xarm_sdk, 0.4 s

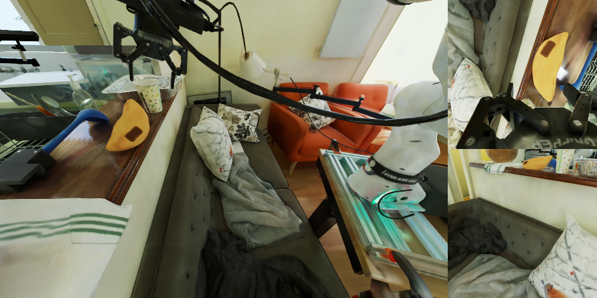R 759 146 890, 31 3 -95, 77 58 27, 88. Camera 484 483 992, 18 -76 -62, -97 -25 3
arm.set_servo_cartesian([758.8, 146.1, 890.2, 163.9, 9.0, 124.7])
arm.set_gripper_position(850)

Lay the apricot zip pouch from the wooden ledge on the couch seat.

arm.set_servo_cartesian([797.9, 158.2, 868.8, 164.3, 8.8, 119.3])
